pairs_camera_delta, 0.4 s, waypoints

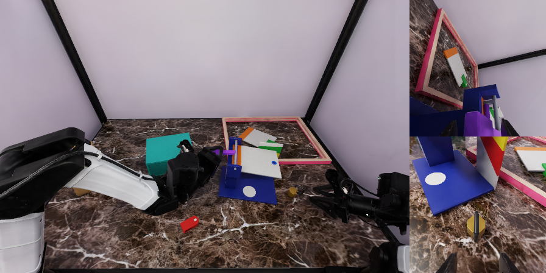R 363 190 576, -65 -2 76, 66 -52 55, 40. L 42 56 587, 54 -45 71, 27 -70 -66, 42. Camera 581, -1 -76 -65

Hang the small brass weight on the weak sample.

R: position x=-21 y=-1 z=+22 rotation rx=-1.2 ry=-1.0 rz=+0.7 grip=-1 | L: rotation rx=+0.0 ry=-0.1 rz=-0.1 grip=+1
